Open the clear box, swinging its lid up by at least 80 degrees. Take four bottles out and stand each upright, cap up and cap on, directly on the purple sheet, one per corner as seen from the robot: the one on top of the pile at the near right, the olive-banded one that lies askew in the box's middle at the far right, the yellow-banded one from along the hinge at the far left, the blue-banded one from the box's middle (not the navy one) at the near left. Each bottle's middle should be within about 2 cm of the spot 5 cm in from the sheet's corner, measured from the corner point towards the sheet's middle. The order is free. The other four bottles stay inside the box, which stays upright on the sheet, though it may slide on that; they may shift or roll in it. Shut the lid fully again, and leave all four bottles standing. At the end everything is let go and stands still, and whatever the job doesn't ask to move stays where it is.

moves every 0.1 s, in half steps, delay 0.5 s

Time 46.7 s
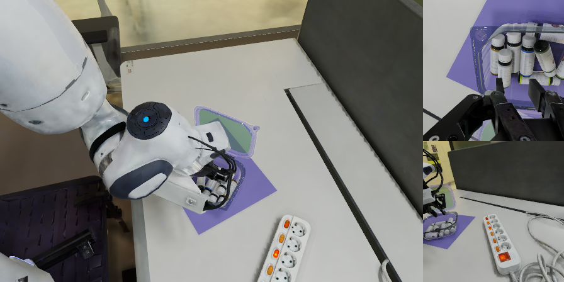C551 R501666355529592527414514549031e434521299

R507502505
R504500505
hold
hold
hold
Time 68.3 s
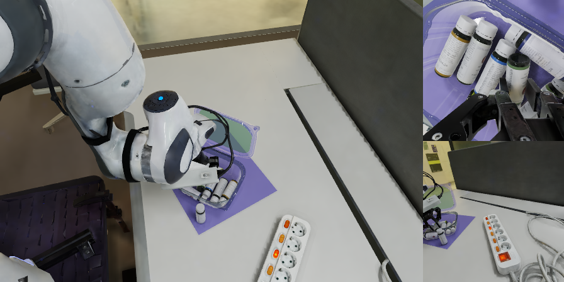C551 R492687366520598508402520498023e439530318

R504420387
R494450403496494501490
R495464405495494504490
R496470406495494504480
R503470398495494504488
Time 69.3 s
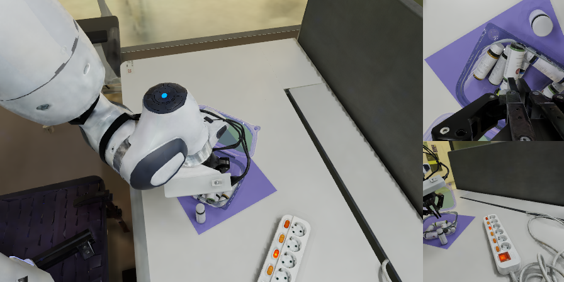C551 R499666351519597516402519501000e430519298

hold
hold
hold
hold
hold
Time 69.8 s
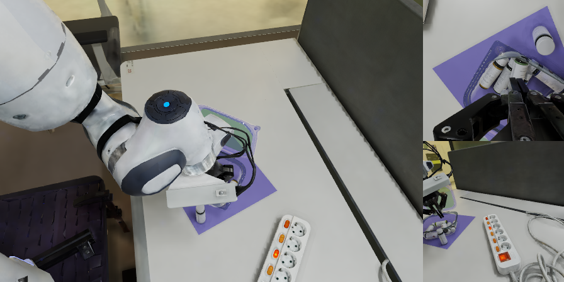C551 R500665348520597515402520501000e428518296

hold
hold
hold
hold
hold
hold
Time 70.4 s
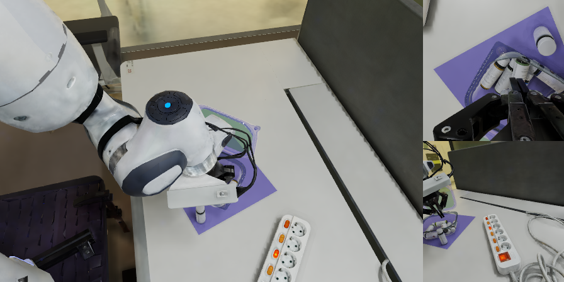C551 R501665347520597516402520501000e429518295

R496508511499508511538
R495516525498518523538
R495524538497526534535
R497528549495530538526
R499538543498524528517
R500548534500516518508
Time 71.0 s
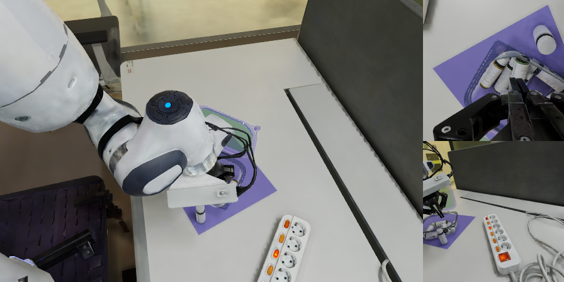C551 R500666348519597516402519502003e430518295

R498562520499510511500
R498566507497506505500
R504558505
R505550506
R508542506
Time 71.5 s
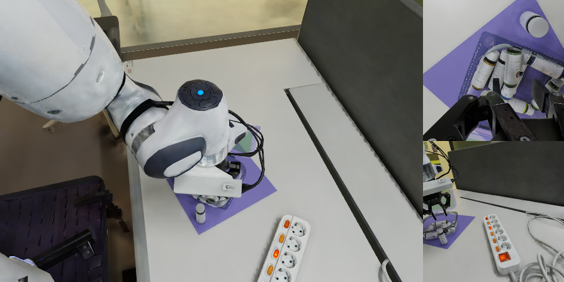C551 R500670354504599513401502514038e436521296

R508534506
R508528504
R508526504
R507524502
R507524502
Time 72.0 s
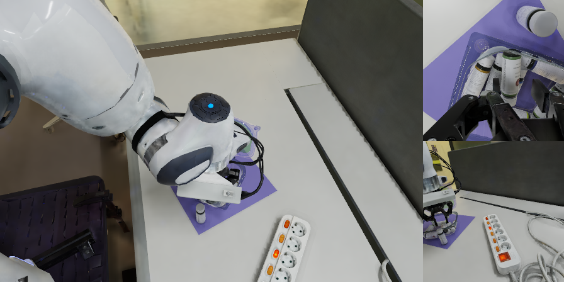C551 R499679355500599513401498515038e444527298

R505522503
R506516500
R506510500
R506506500
R504504499
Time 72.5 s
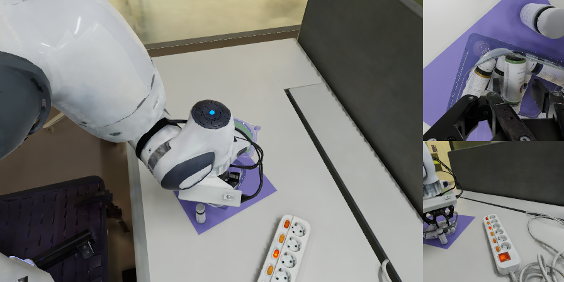C551 R499684356500599513401498516038e448529300

R504504499
R502504499
hold
hold
hold
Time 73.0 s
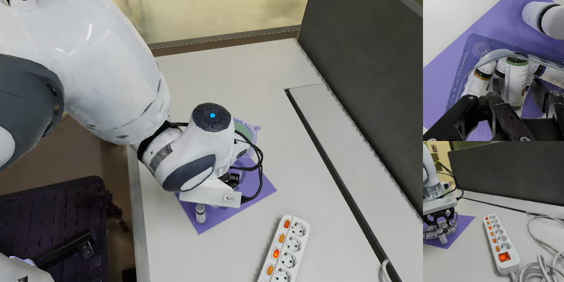C551 R500685356501599513401499516038e449531301

hold
hold
hold
hold
R499498498501500502462
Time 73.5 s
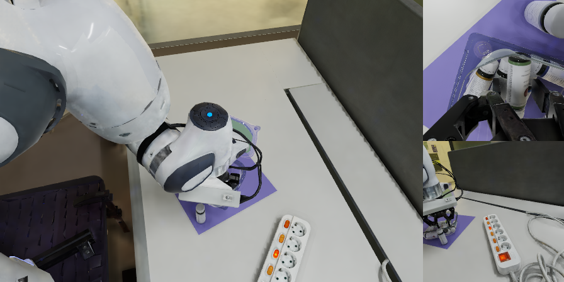C551 R500686356502599512401500517038e449531302

R499498498501500502462
R499498498501500502465
R499498498501500502474
R500478503501500502477
R502458509501500502477
R503420503501498502477
R503386497498496501490
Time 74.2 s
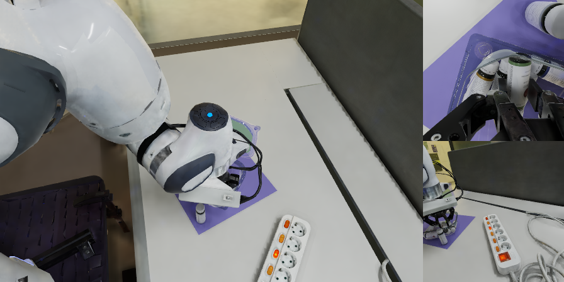C551 R500686356502599512401500517023e449531301

R506388461498488501490
R507406428497480500490
R505432401497476500490
R497460416497482503490
R495476417498482504490
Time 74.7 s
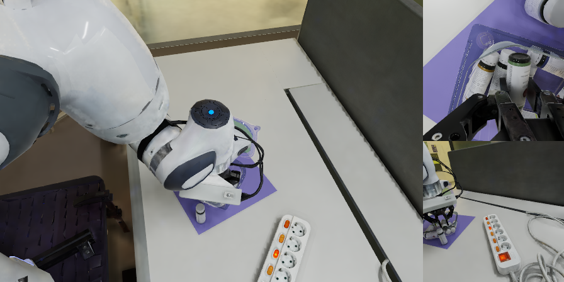C551 R501680359502599515402499518023e447528298

R495486420500480506490
R499488412501478504490
R497488429501482504490
R497496429501482504490
R495504429501482504490
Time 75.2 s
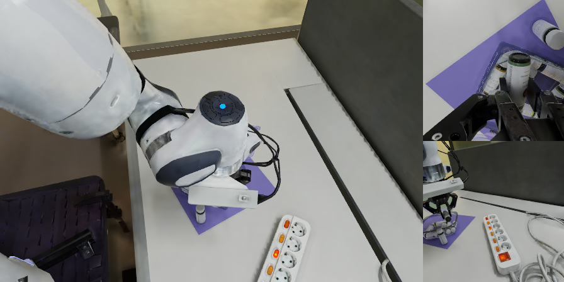C551 R505668346502599516400500509023e438522290

R495510420500480506490
R495508439500484506490
R498520439501484504490
R501532436501484504490
R503544426501482504490
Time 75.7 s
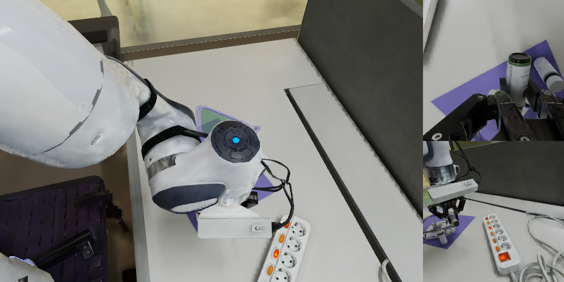C551 R507669331499599517400499500023e437521285

R505538441501484504490
R510546444500484500490
R517552446500484497490
R523558447500482494490
R522564458502484496490
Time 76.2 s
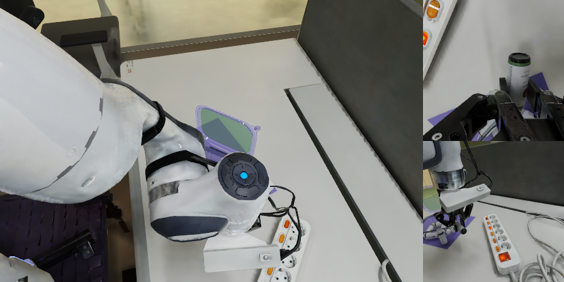C551 R507673318497599516400498492023e439522280

R522568471502488496490
R521552488500490497490
R518542500500492497490
R517532504500492497490
R517524504500494497490
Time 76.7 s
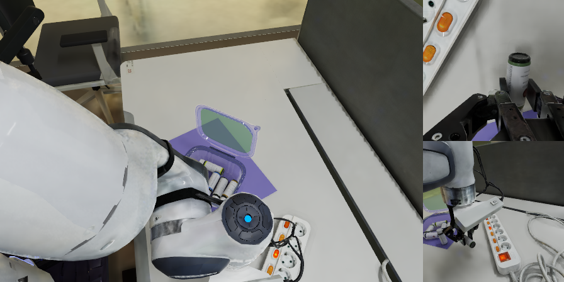C551 R507682306496599515401498486023e444526275

R514520501
R516516500499494498521
R514514498499494498521
R514508498499496498521
R513506500499496498513
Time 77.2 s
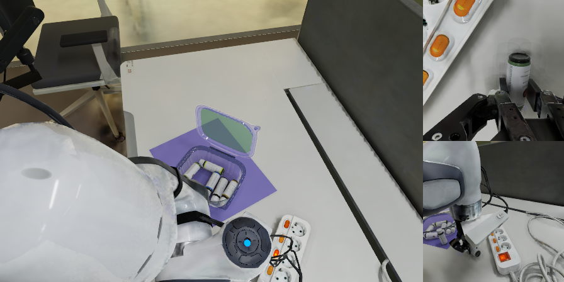C551 R508690305496599516401499484023e451531272

R513496500490496498500
R513486500483496496500
R511482501471496493500
R507474502458500491500
R506472500451500489500
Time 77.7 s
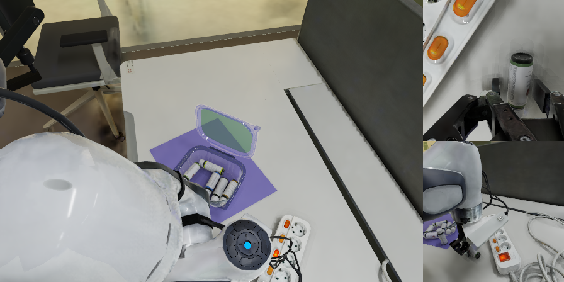C551 R508691305496599516401499483044e452532274

R505470503447502487500
R504474502447504487500
R503478495447504490500
R504484489447506490500
R508486485446506488500
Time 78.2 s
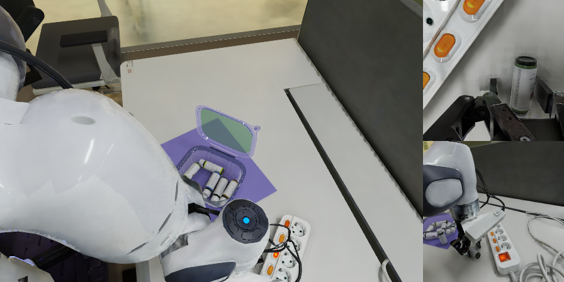C551 R509692304499600499402499480044e452532285

R511494485444506487500
R512502487444504487500
R515506490444504487500
R516508491444504487500
R518506490458504491500
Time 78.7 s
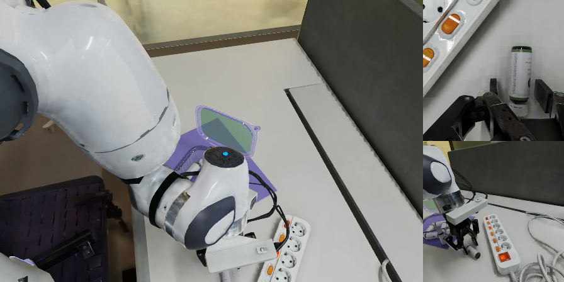C551 R508690306506595468402499480044e448531306

R519502492472502492500
R519498489485502494500
R518492484490504495500
R500500500500500500500
hold
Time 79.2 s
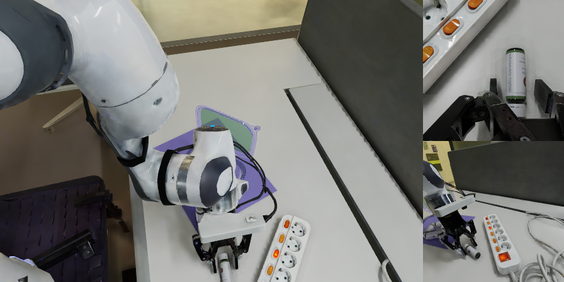C551 R508691306511580441402498480044e446536319

hold
hold
R497496503499498498500
R498492501496498498500
R495492497495498497500
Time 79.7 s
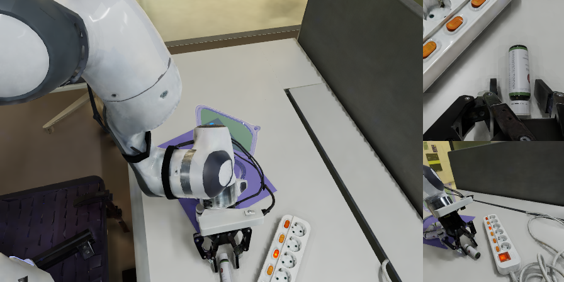C551 R508692306511578439402499480044e447538322

R494492492490500495500
R492492491493502495500
R492492488493502495500
R494490487495502497500
R494490487493504498500
R494490487495504497500
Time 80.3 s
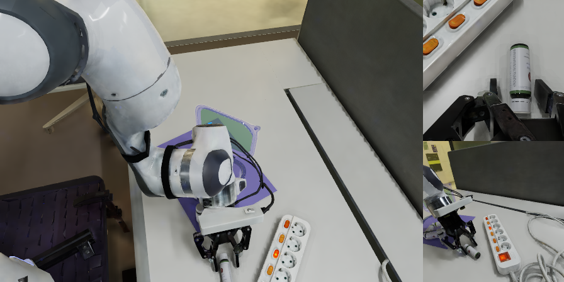C551 R508692306513578438403499478044e446538323

R494490487495504497500
R497492490495502497500
R498492494
R500494497
R500494500
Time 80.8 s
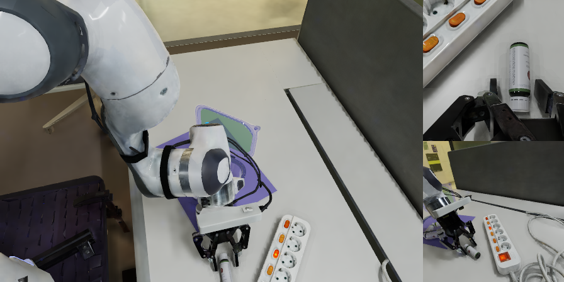C551 R508692306514577438403499478044e446539323

R502496499
hold
hold
hold
hold
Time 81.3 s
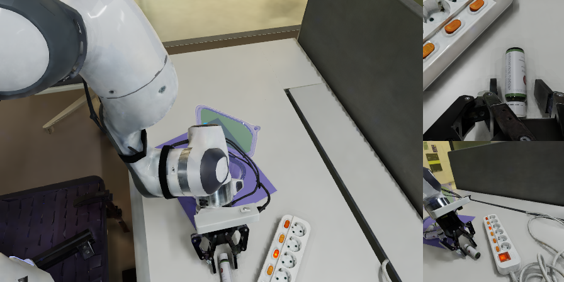C551 R507691305514575436402500478044e445539324

hold
R500498503501500502460
R500498503501500502460
R498498501501500502460
R498498501501500502469
R497478503507500502477
R497458505514500504477
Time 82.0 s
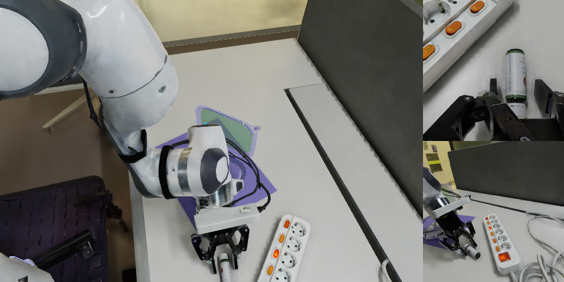C551 R508691305514575436402500478042e445538324

R500434518531500508477
R503414529544498512490
R508406546555500516490
R512402558561498516490
R518406571563498515490
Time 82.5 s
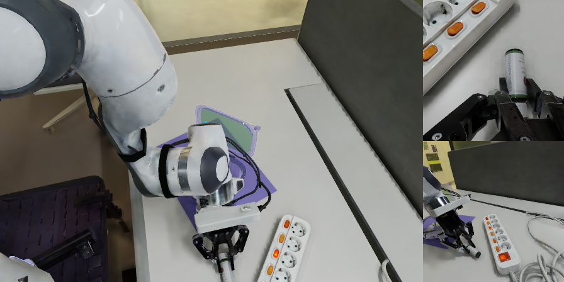C551 R508689305515576436402501479024e444536321

R523412580563496515490
R531424586561496514490
R541436589562496511490
R552450589560496509490
R564460588557496509490
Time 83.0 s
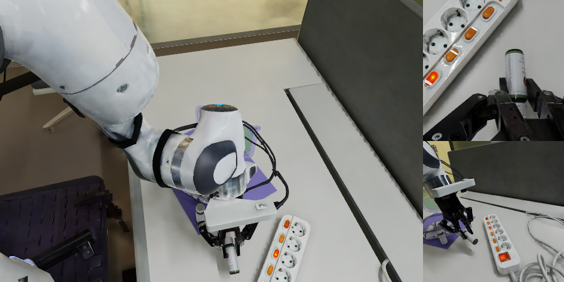C551 R511673312507591460402499480024e437525308

R556476566542496506490
R558488569542496506490
R559496579545498509490
R553504568538498507490
R559514573542498509490
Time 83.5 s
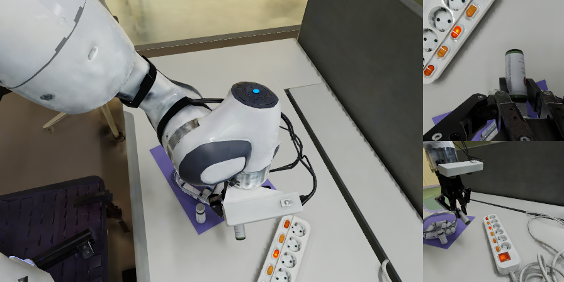C551 R516660327499600496402498480024e431519299

R561522582546498511490
R554524570539498509490
R556534576542498509490
R554542585546500508490
R549538576541500508490
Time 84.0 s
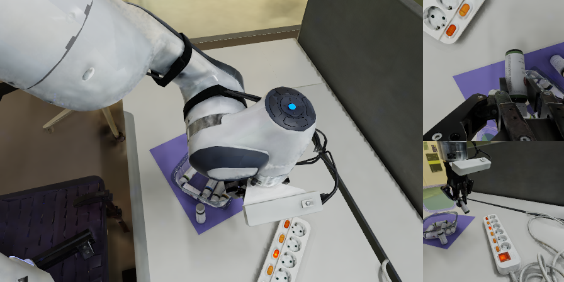C551 R523656338496598519402500480024e435521297

R548550578543500508490
R546558579546500508490
R542554572544500505490
R540566566545502507490
R538570557544502505490
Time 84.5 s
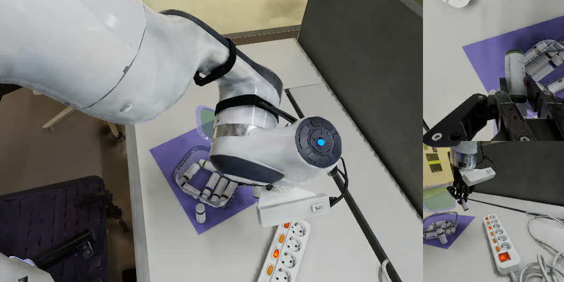C551 R528659350491590542402499480024e445527296

R537570553541502505490
R535558541534502503490
R533552533528504502490
R529544525524504501490
R528540521521504500490
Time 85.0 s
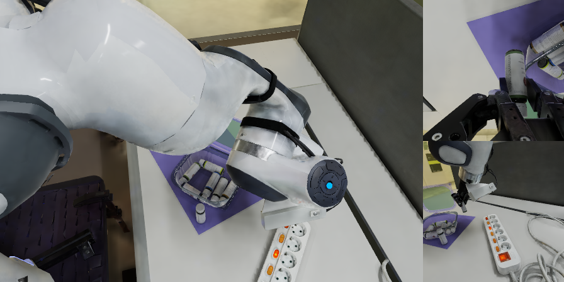C551 R530667361486579560402498480024e456536294

R524536516518502500490
R524532513516502500490
R523530512513504500490
R523530512512504498490
R520530512512504498490
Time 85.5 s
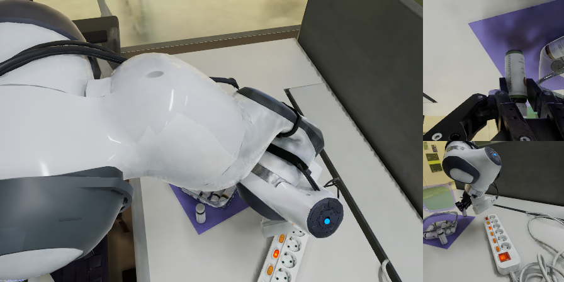C551 R531676365485570569402498480024e464544291

R522528510510504497490
R521524509509504498490
R522520507509504498490
R522516507509504498490
R521516506509504498490
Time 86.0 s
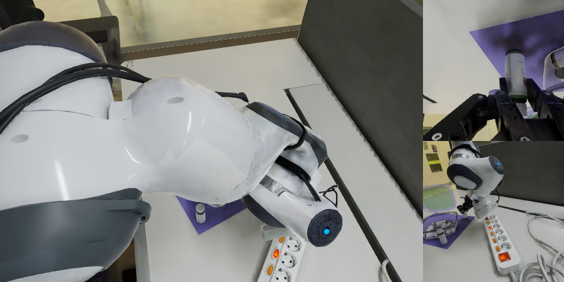C551 R532679365484568571402498479024e467548290

R519516507509504498490
R518516506509504498490
R515514506507504499490
R511512504
R508506504
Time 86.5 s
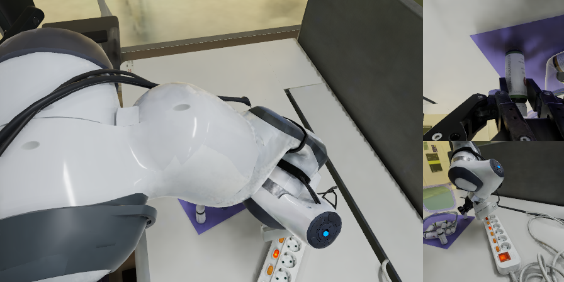C551 R532681366484568572402498479024e468550290

R504504502
hold
hold
R497504500
R497504500
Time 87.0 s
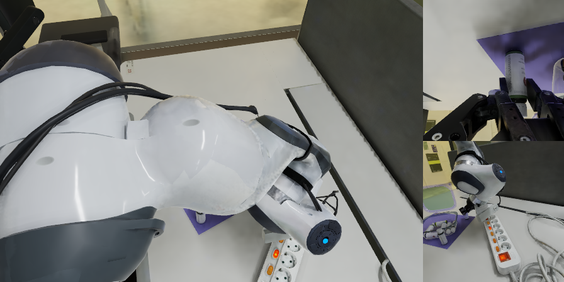C551 R534682366485565575402499481024e469552289

R497504500
R497504500
R497504500
R497502500
R497502500
R497502500497500500516
R497502500497500500516
R497502500497500500516
R499500498499500498509
R503478485
R507458471
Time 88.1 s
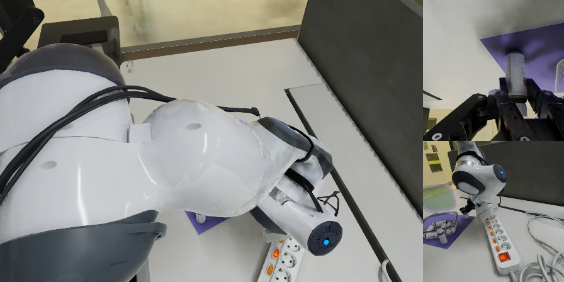C551 R535682367485565575402500481024e470553289

R508424457499502498500
R507394447496504498500
R487376445483510496500
R466370448472518495500
R437380456459518495500
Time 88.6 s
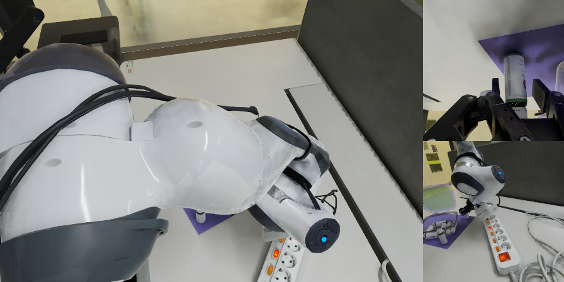C551 R534683367486566574402500481039e469551289

R415392465452518493500
R397410472447514493500
R387422472443512491500
R386434471441510489500
R385442469443510485500
